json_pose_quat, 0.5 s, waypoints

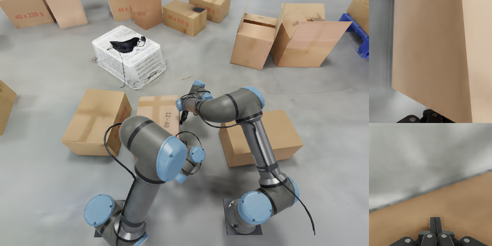R 623 -11 90, -45 38 -81, -87 2 49, 0. L 382 -11 132, 48 29 -83, 87 -1 50, 0. Camera -153 -23 1222, 56 -1 -83, -1 -100 0
{"right": {"position": [0.623, -0.011, 0.090], "rotation": [0.042, 0.631, -0.711, -0.306], "gripper": 0.000}, "left": {"position": [0.382, -0.011, 0.132], "rotation": [0.081, 0.653, 0.698, 0.282], "gripper": 0.000}}

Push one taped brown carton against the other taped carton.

{"right": {"position": [0.625, 0.004, 0.099], "rotation": [0.038, 0.628, -0.711, -0.314]}, "left": {"position": [0.383, 0.001, 0.139], "rotation": [0.080, 0.652, 0.698, 0.285]}}
